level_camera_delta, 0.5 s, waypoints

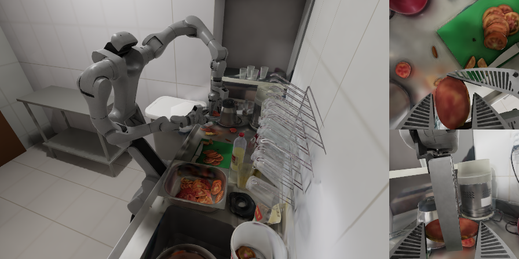R 137 666 1164, 76 18 63, 62 13 -78, 89. L 144 657 1162, 0 100 0, -81 0 -59, 68. Camera 878, 0 56 83, 100 0 0

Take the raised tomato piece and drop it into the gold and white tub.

R503501473500504500495 L502470506500500500501
